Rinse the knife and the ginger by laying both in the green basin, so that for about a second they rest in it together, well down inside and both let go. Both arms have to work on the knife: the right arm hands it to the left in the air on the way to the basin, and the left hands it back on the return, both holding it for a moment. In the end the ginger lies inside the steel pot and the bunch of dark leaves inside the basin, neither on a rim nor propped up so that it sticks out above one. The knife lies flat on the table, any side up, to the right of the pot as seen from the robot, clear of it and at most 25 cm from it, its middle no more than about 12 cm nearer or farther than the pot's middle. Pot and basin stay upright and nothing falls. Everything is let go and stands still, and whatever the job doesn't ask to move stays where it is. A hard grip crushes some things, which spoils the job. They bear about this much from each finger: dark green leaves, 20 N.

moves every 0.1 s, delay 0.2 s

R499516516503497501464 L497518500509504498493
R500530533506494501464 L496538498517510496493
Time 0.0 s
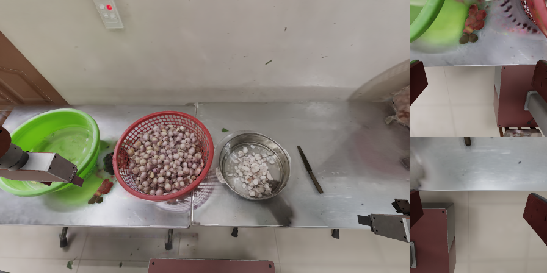C559 R613645270503596526600498496084e626630195 L396638295499600503600501496084e386618231

R499538540508493501482 L493549495520512495500
R499541544509492501500 L492554494522513494500
R499542545508492501500 L492557492522513494500
R499541546509492501500 L493557492522512494500e494514405
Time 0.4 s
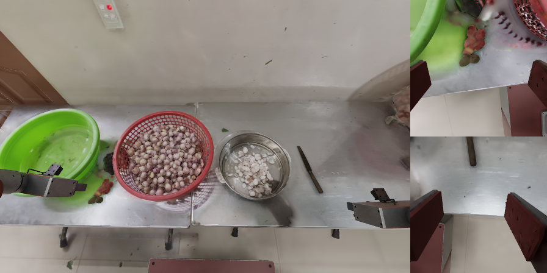C559 R612659284498593536600500505050e625632190 L393652297508595530598498482079e379628209

R499542543508492501500 L494558492521512495500e498505417
R499543539507493501500 L495559494520511495500
R500541526505496501500 L500552499513507496500
R502538514502498501500 L504545502506503497500
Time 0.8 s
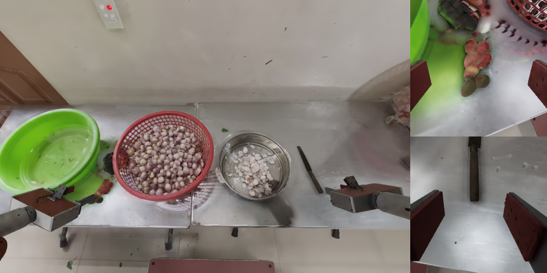C559 R611678302491589546598500518049e624633189 L389674297524578558593500462078e374633175

R502521506 L505525501
R502503502 L503509498
R502498502 L503504497
R503498501 L504503497
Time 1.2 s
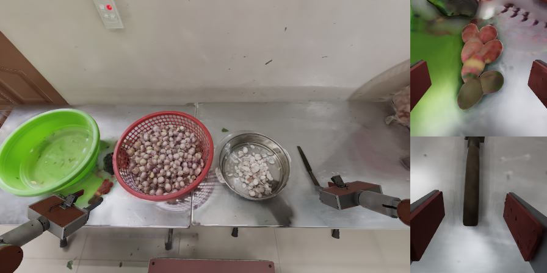C559 R611691307488587548598501521049e622633189 L388688298528572564591501458078e372632167

R503498501 L504503498
R503498502 L503504498
R502499501 L502502498
L501501499
hold
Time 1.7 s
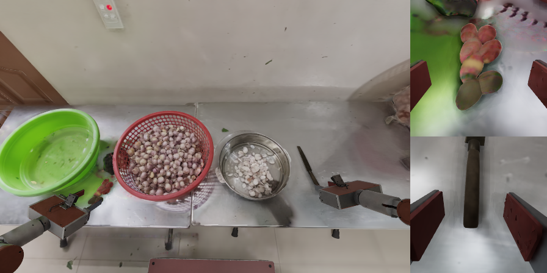C559 R610691308488587548598501521049e622633190 L388688298529572564591501458078e372632167

hold
R499501501501501499500 L501504500
R498504502 L502507500
R498506501 L502507501
R499505501 L502507501
R499505501500501500500 L502508501
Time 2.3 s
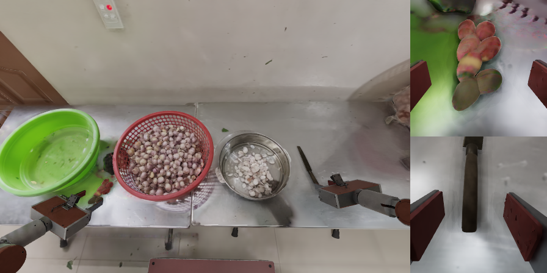C559 R610691309490586549598500520049e621633190 L389690297529572563591501458078e373632167

R499506501 L501508501499499500500
R499506500 L501507502
R500506500 L502507503
R500505500 L501507503
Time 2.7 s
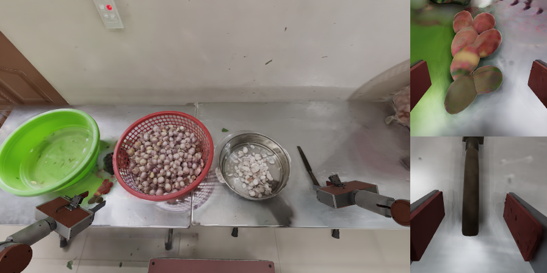C559 R610693309490586549598500520049e620633190 L390694298528572563591501458078e374633168

R500505500 L501507502
R500505500 L501506502
R500504500 L501505502
L500503501
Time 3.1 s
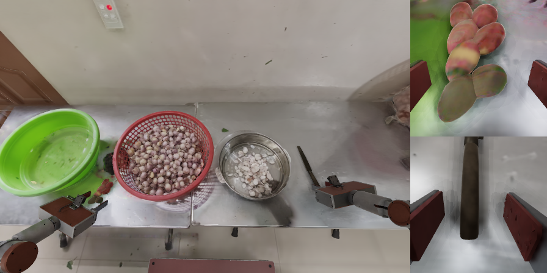C559 R610696309490586550598500519049e620633190 L390697298528572563591501459078e375633169

hold
hold
hold
L500498500
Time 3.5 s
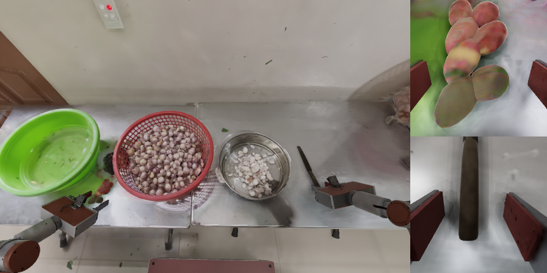C559 R610696309490586550598500519049e620633190 L390698299528572563591500459078e375633169

L500495500
L500497500
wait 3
R500500500500500500460 L500500500500500500460
R500500500500500500460 L500500500500500500460
